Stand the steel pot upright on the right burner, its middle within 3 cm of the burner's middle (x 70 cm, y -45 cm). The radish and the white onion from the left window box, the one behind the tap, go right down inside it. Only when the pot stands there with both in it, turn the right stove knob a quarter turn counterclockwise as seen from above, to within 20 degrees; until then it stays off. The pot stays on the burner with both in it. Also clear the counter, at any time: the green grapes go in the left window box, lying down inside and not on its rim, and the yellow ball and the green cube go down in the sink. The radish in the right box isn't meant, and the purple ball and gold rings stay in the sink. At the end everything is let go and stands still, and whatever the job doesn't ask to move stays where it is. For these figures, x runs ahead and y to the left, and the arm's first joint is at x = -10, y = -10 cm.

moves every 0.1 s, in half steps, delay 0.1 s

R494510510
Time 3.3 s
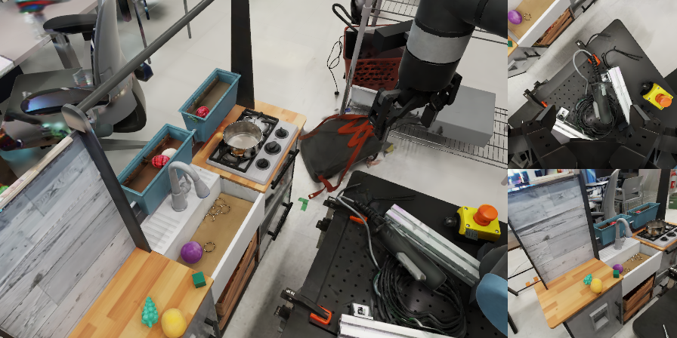C551 R565620365503600499593498537085

R488520521
R471546550500502500500
R461568572
R449590593500504500500
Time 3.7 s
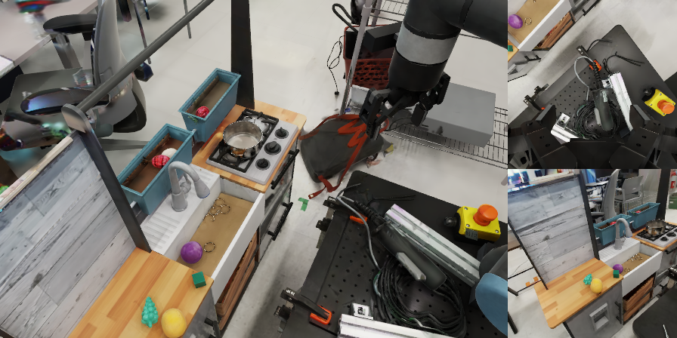C551 R561626373502600500593498537085

R448596599500504500500
R444600602498506499500
R446600603
R444598602498504499500
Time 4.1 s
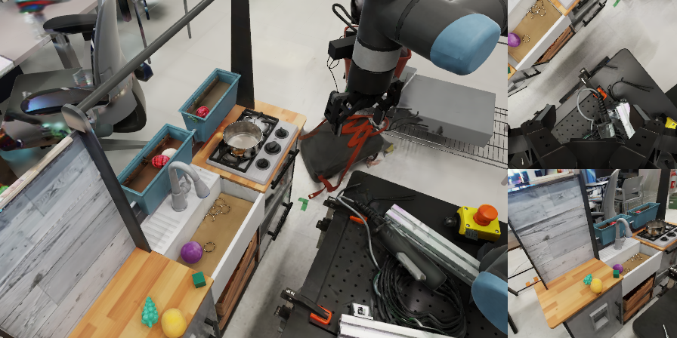C551 R550643392502600500594498534085

R446598603500504500500
R444596602500506500500
R443598603
R443596603499506502500
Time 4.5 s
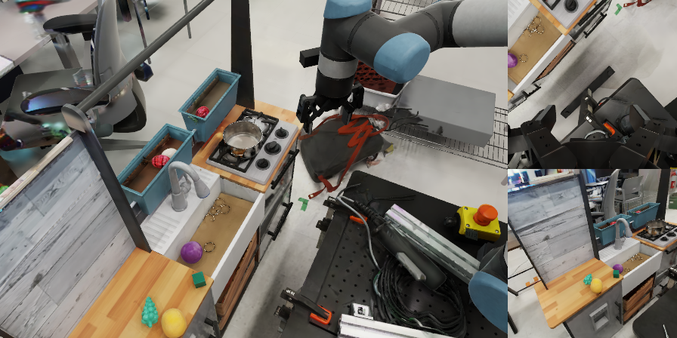C551 R540660411502600500595498532085

R445598604
R445598604499506502500
R445598604
R443598603500506500500
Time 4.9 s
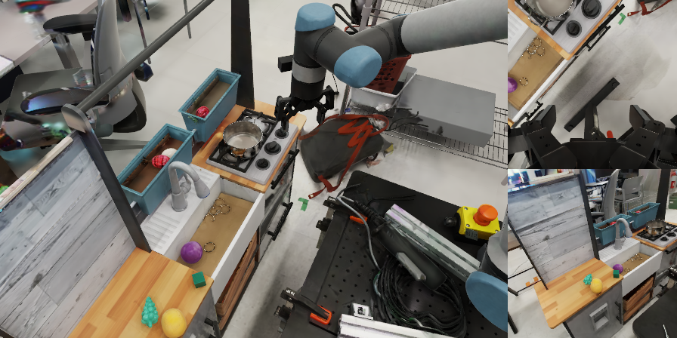C551 R529677430501600500596499529085

R444598602
R443598603500506500500
R446598603
R445598604500506500500
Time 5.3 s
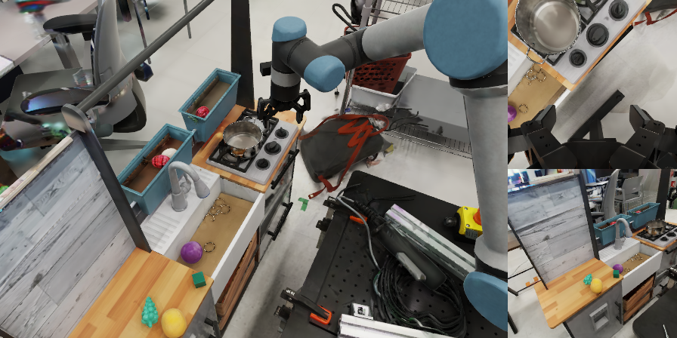C551 R518694449500600500596499527085

R446600603
R449594598500506500500
R453588591
R468566565
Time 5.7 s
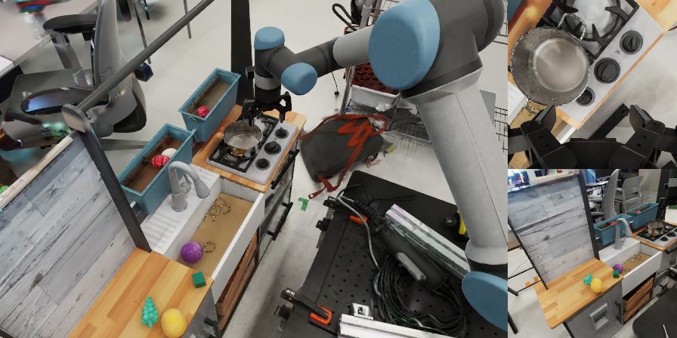C551 R508710467500600501597500524085

R480548544
R496524516
R501514505
R506506497
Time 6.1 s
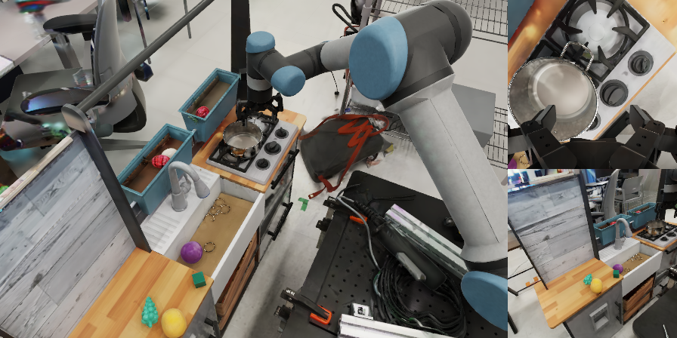C551 R505716473500600501597500524085

R505506499
R504504498
R504504498
R504504498
R503504499
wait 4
R501518498499504502460
R504534498499508502460
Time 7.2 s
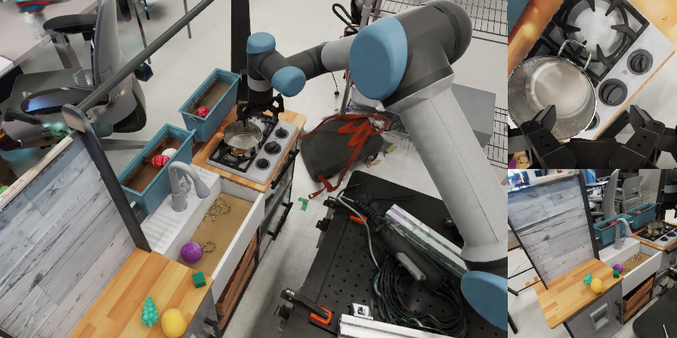C551 R506717473500600500597500523082

R506550497498510499460
R505554499498508499463
R503548499500504500478
R500538500502502501490
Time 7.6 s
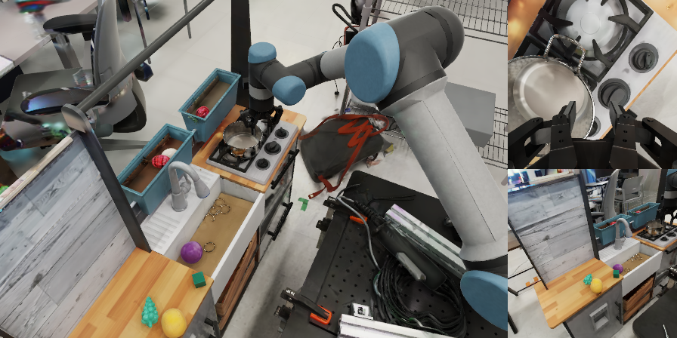C551 R507726472500600499598500519030

R500520500
R500510500
R497500501500500500470
R497500501500500500470
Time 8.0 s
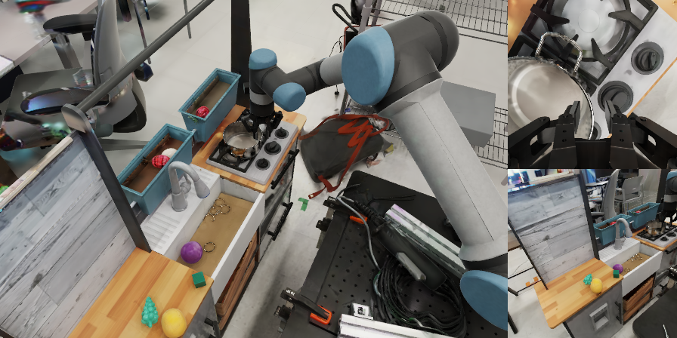C551 R507729472500600500598500518027

R498500499500500500472
R498500499500500500487
R498500499500500500493
R498500499500500500493
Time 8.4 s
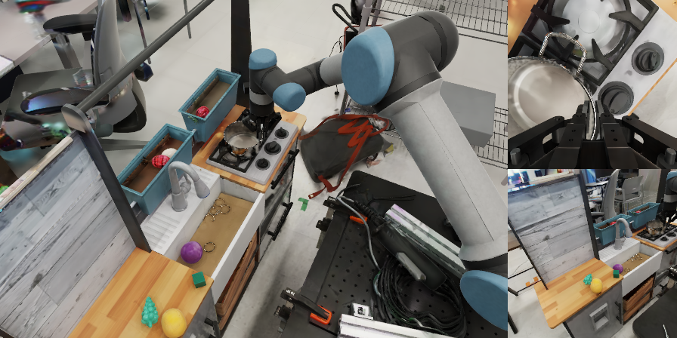C551 R507729472500600500598500518007

R501500498500500500493
hold
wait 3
R500484500
R501468503
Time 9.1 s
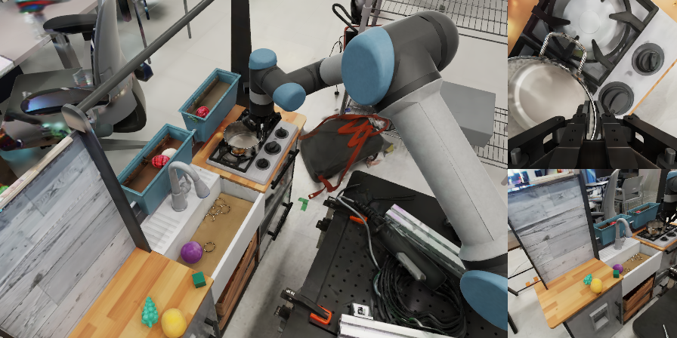C551 R507728472500600500598500518007

R510462531500504500493
R516464560500508500494
R528474596500514500494
R532486610500518500494
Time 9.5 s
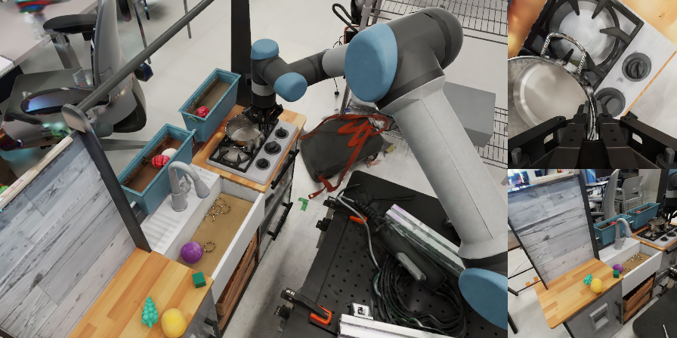C551 R509723481500600499599500514005

R536498615500518500494
R534502609500516500494
R524518576500510500494
R514532545502508501494
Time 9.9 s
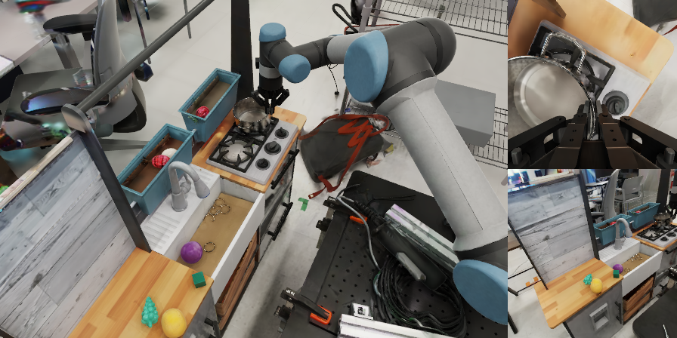C551 R515724500500600499600500504005

R504532514
R502520508
R501510503
R502506501
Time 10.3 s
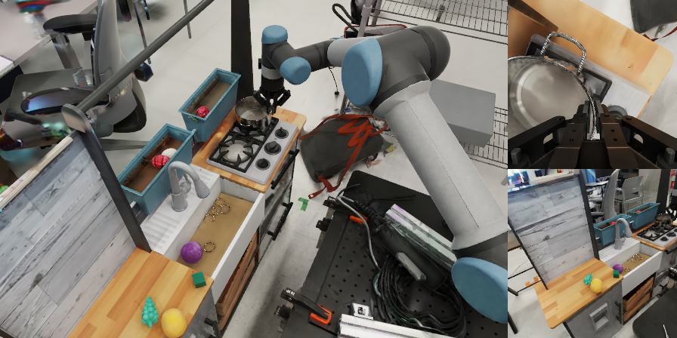C551 R515728501500600500600500503006

R503504499498500499524
R503504499498498499524
R503504499498498499523
R502502501500500500512
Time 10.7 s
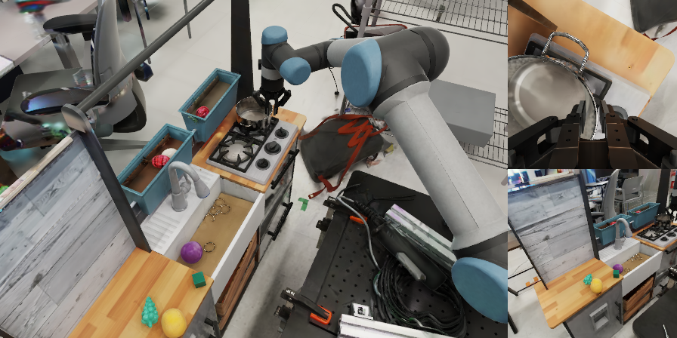C551 R516729501500600500600500503029

hold
hold
hold
hold
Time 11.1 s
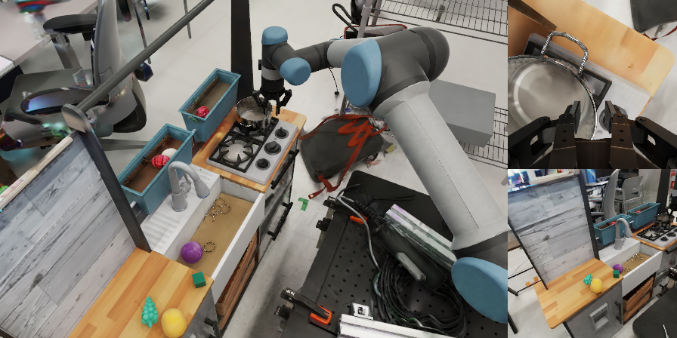C551 R516729501500600500600500503030

R500484500
R500470500
R495438497502498501500
R490416494
R462412469506488506540
R435426444510480510540
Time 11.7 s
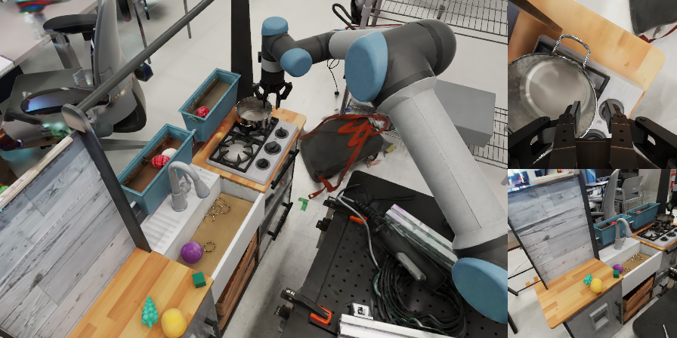C551 R514717500500600500600500505032

R409442421515472513540
R401446416518470513531
R396450411518468513520
R396450411519468511508
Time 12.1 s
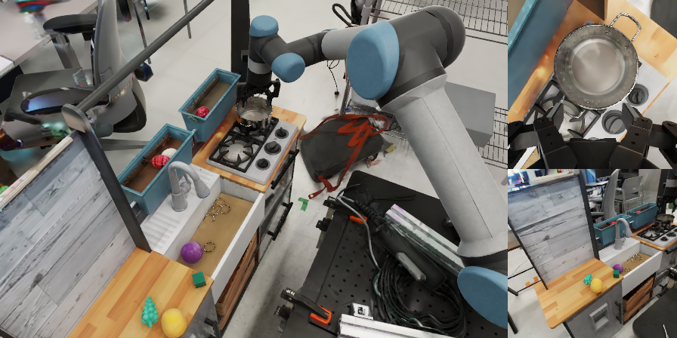C551 R498709485491599509597507523075

R395454410519470511500
R393456409520472509500
R393462409519472506500
R391466408520472505500
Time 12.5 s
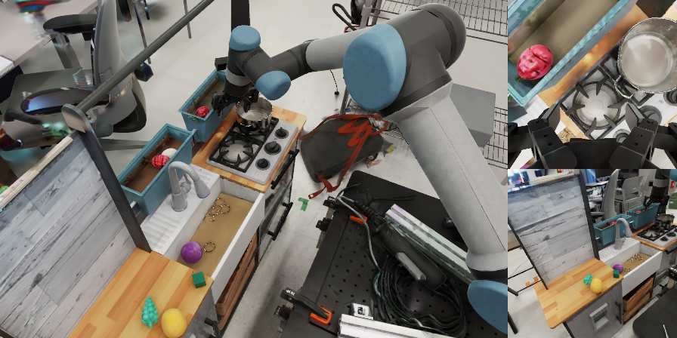C551 R479703469483597518591508541076

R391474408520472502500
R390478407520474502500
R391482405519476499500
R392484402519476499500
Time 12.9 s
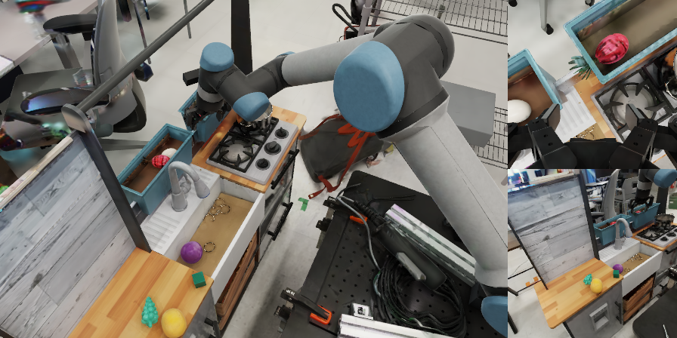C551 R460700453479594527583503556076

R396484399520476498500
R396484399521476496500
R404486406519480495500
R411486410516482496500
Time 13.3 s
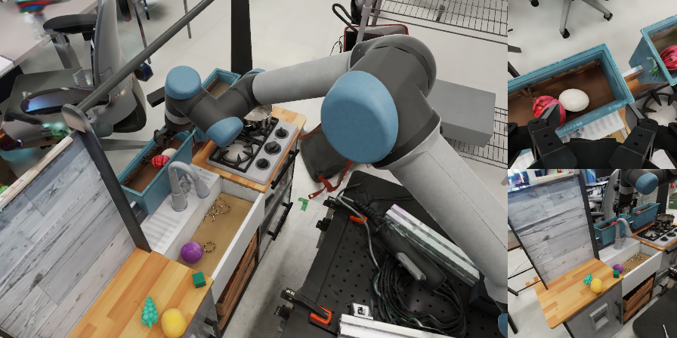C551 R441697435477591535574493567076

R436490434511486497500
R456492452508490498500
R482496478
R491498488
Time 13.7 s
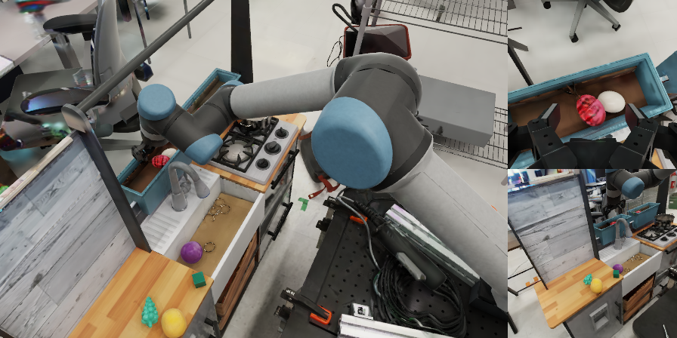C551 R433696426476589539569488571076

R498500496
R498500496
R498500496
R498500496
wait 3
R500508500501500494491
R501518503504500489491
R503536506508502477492
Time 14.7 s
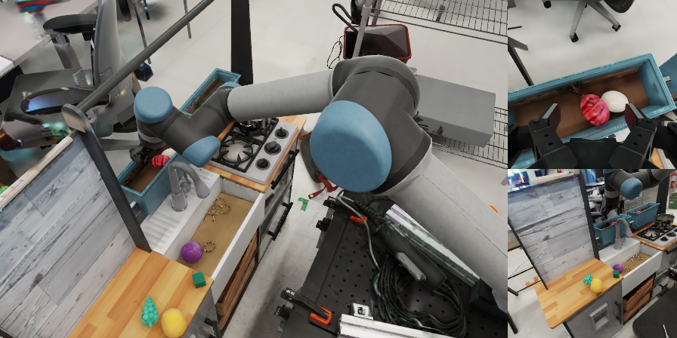C551 R432697426479589540569485571067

R505548507512504470500
R504550509511504469500
R504548509507504472500
R504536509499502481500
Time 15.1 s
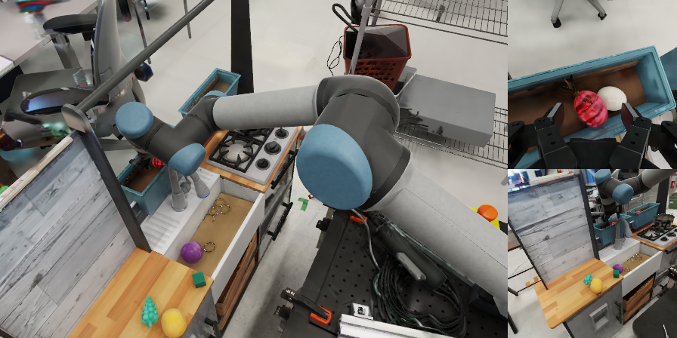C551 R433706428496589545566468568067

R503526506496502486500
R504518505495502493500
R503518506498502492500
R504510505
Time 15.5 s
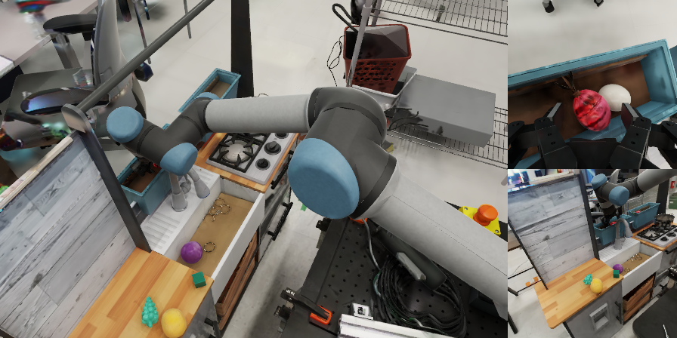C551 R434710428503590543564465569067

R501504505
R500500500
R500500500
hold
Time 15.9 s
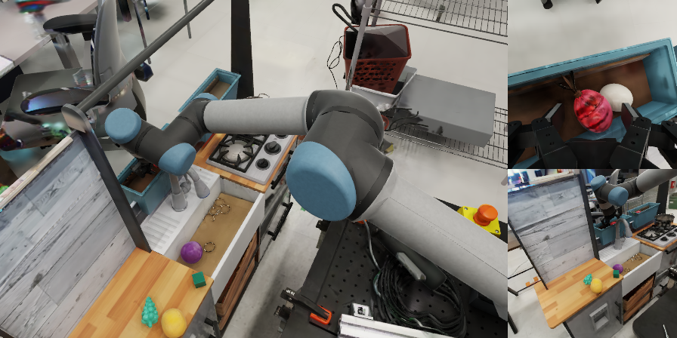C551 R434711428504590543564464569067

hold
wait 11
R501498503
R501496507
R501496507499500502460
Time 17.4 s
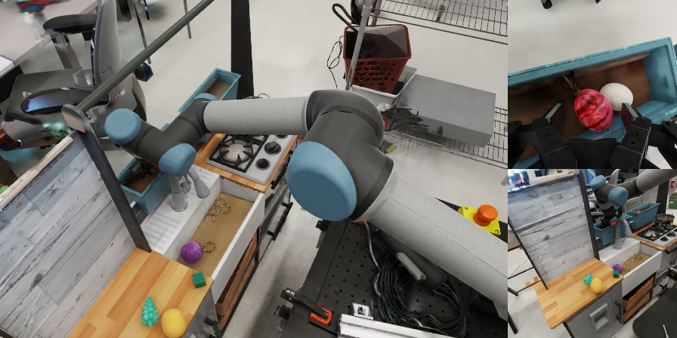C551 R434711428504590543564464568067

R500496504499500502460
R501498503499500502460
R501498503500500500460
R501500503500500500460
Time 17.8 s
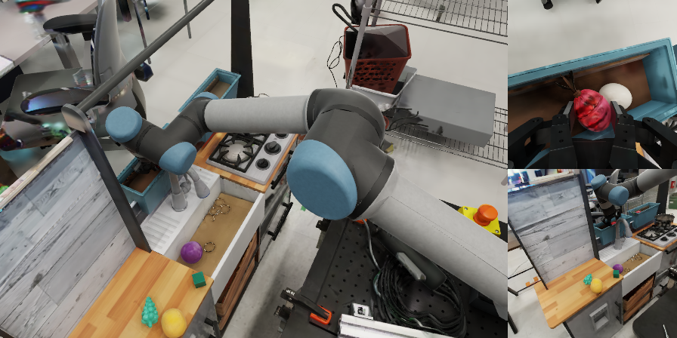C551 R434710428504590543564465569040

R499500502500500500460
R499500502500500500460
hold
hold
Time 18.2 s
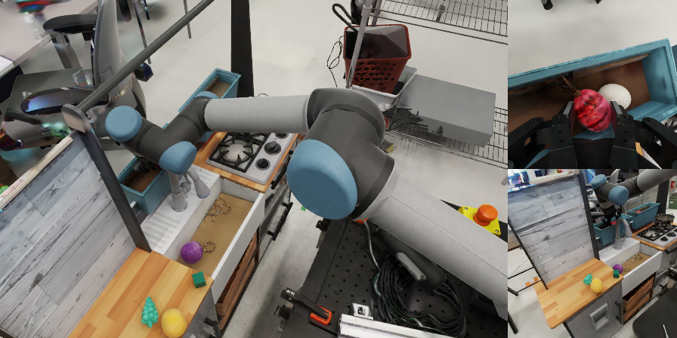C551 R434710429503590543564465569040

hold
R499492497501498505490
R497480494504496509490
R494458490502494520490
R491442488501494526490
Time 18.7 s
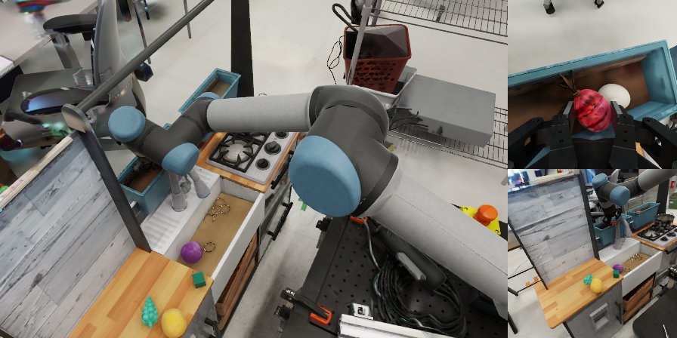C551 R434707428498590544564467569040

R497432494494492535490
R505428503487490539490
R534446538487492532490
R557464565490494522490
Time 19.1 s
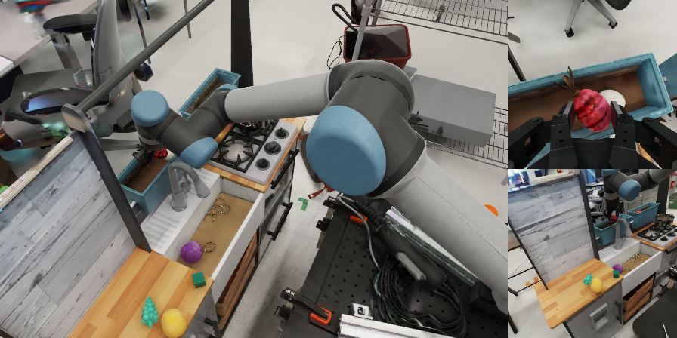C551 R435696429476589538566487574040

R583482593493498512490
R595486600492496509490
R605492603493498508490
R607496600493496508490
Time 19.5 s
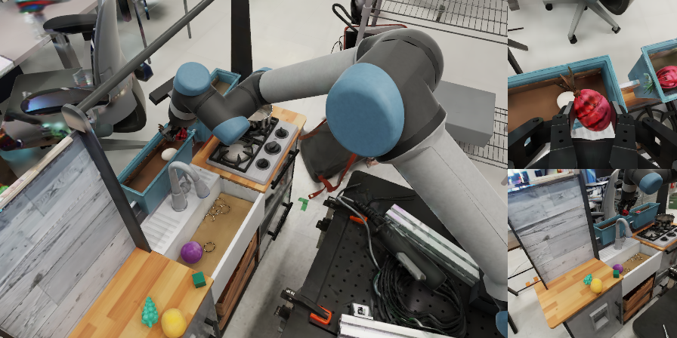C551 R451695446469589533565494576040

R611500591492498507490
R616504587493496505490
R619514582491496504490
R618522579492496502490
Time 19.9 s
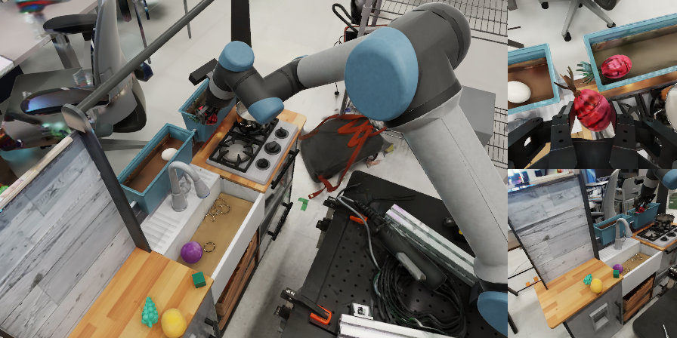C551 R472696463466590528564500577040

R605534587491496504490
R594540597493496505490
R573550611491496508490
R563558616491496508490
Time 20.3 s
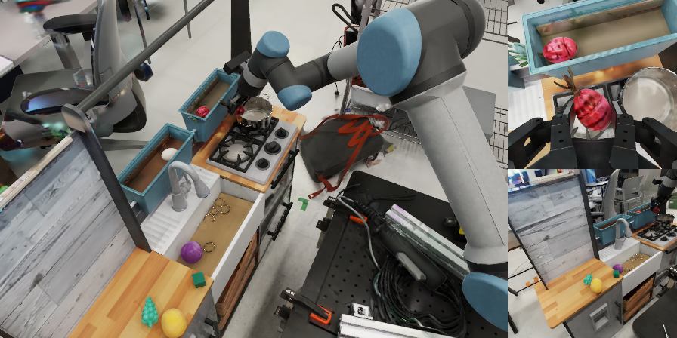C551 R490703480463590522562507579040

R546560614492496509490
R538558607493496508490
R524544576494496506490
R514532552495498504490
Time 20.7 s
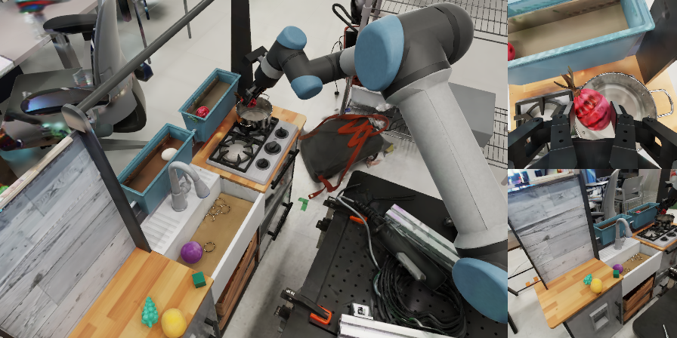C551 R497713500457589517559513580040

R505516519
R502510508
R499506497
R499506497
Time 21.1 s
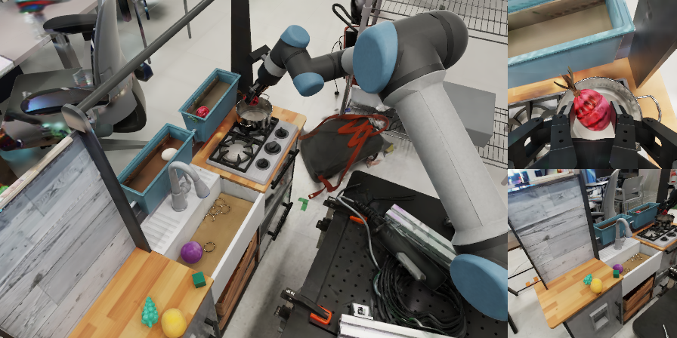C551 R498715503456589516559515580040

hold
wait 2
R501504498499496493490
R504504498497494485490
R508508493495486465490
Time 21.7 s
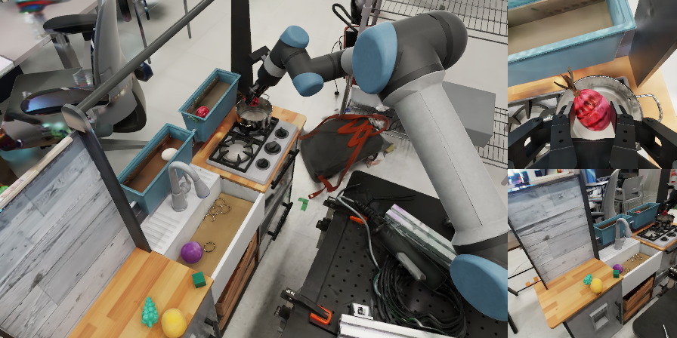C551 R498715503460590515558513581040

R512512491491480451490
R515518490488474445490
R517524491486476448490
R518538489487482458490
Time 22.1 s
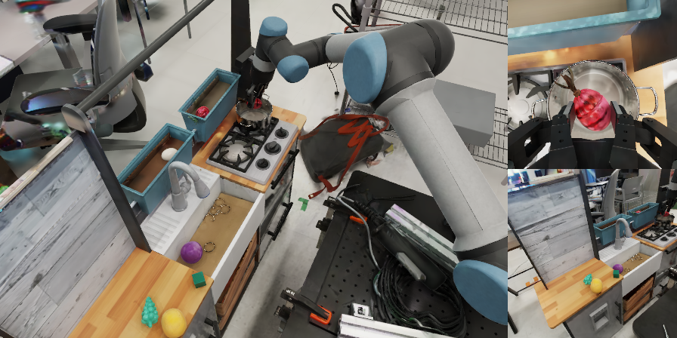C551 R501718501489599504549502587040

R518548489488486468490
R511546493492492482490
R505538496496496491490
R499528497
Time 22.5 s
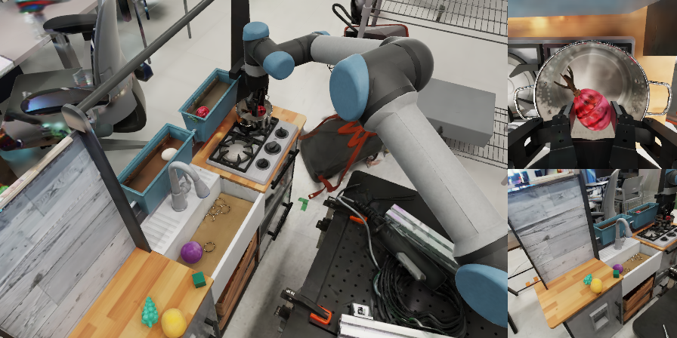C551 R504726500504600498544500590040

R498524499
R498514499
R497506501
R498500499500498500514
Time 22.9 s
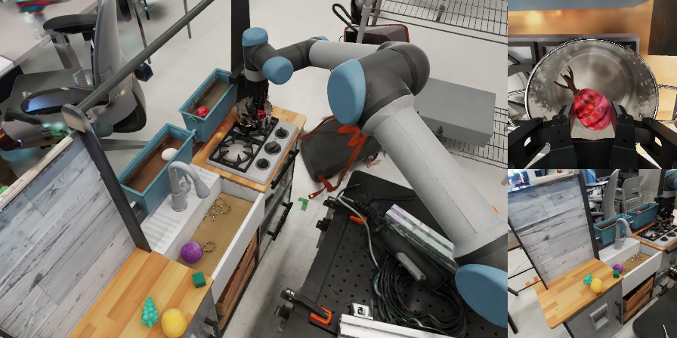C551 R504730499504600498544500590040

R497498501500498500510
R498500499500498500510
hold
hold
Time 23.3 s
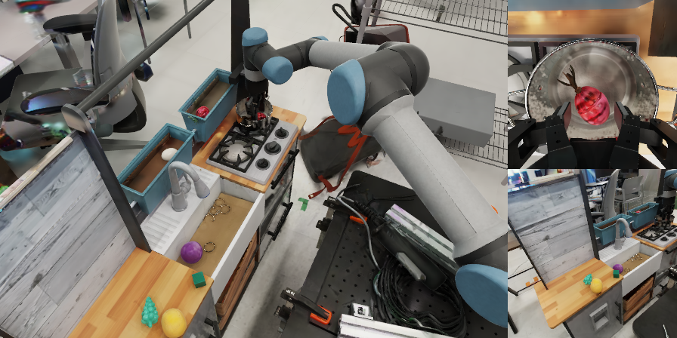C551 R504729500504600498543500590050

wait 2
R500484500
R499470502
R496438500
R492416498501500503500
